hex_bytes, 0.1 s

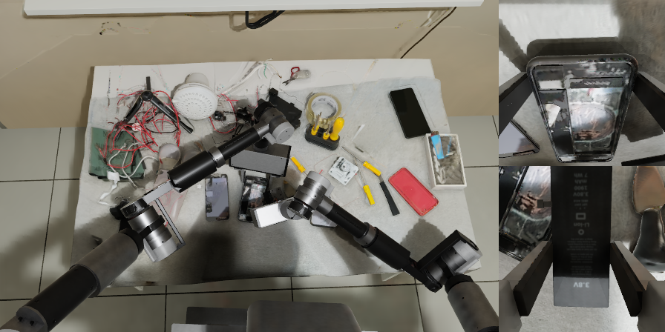R 89 1170 358, -10 95 30, 95 0 30, 37. L 39 1206 451, -3 98 -21, 98 -1 -20, 67. Camera 1228, 1 92 38, 100 -2 0

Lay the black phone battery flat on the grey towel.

81B8557E28208147A3FFF7E67FB8047D67FF758B13
